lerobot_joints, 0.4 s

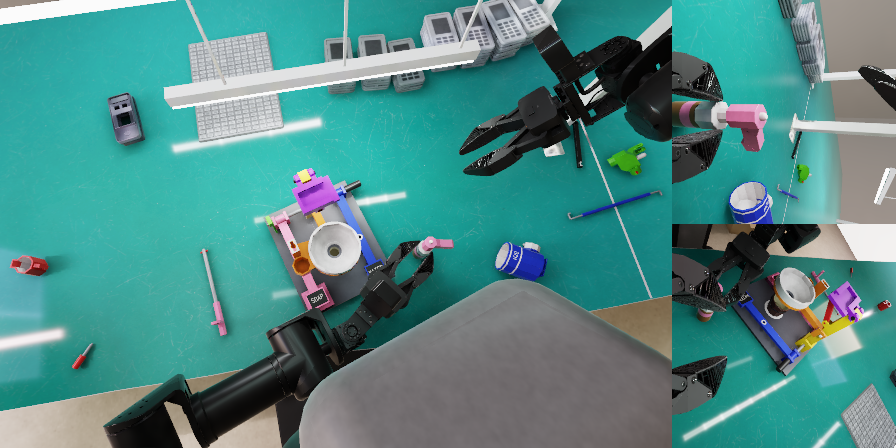R joints -59 -71 61 -98 -49 37 70, 413 -245 222, -8 73 -67, 89 -25 -37, 46. L joints -14 30 -76 -102 22 0 18, 292 -164 66, 55 -80 -25, -82 -57 0, 29. Camera 168 51 861, 27 -6 -96, -21 -98 0
{"right_j1.pos": -58.9, "right_j2.pos": -71.3, "right_j3.pos": 61.0, "right_j4.pos": -98.0, "right_j5.pos": -49.1, "right_j6.pos": 37.3, "right_j7.pos": 69.7, "right_grip.pos": 50, "left_j1.pos": -13.8, "left_j2.pos": 29.8, "left_j3.pos": -76.2, "left_j4.pos": -101.7, "left_j5.pos": 21.9, "left_j6.pos": -0.2, "left_j7.pos": 17.9, "left_grip.pos": 31}

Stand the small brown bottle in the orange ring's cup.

{"right_j1.pos": -58.9, "right_j2.pos": -71.3, "right_j3.pos": 61.0, "right_j4.pos": -98.0, "right_j5.pos": -49.1, "right_j6.pos": 37.3, "right_j7.pos": 69.7, "right_grip.pos": 49, "left_j1.pos": -14.4, "left_j2.pos": 31.5, "left_j3.pos": -75.8, "left_j4.pos": -107.8, "left_j5.pos": 23.0, "left_j6.pos": 4.2, "left_j7.pos": 19.2, "left_grip.pos": 0}
